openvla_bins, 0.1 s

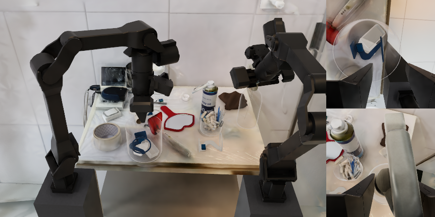R 283 -75 1008, -13 34 93, 97 -14 19, 27. L -59 20 936, -1 88 48, 2 48 -88, 41. Camera 741, 0 -81 -59

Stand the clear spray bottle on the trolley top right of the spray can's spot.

128 128 128 128 127 127 50 128 128 128 128 128 128 120
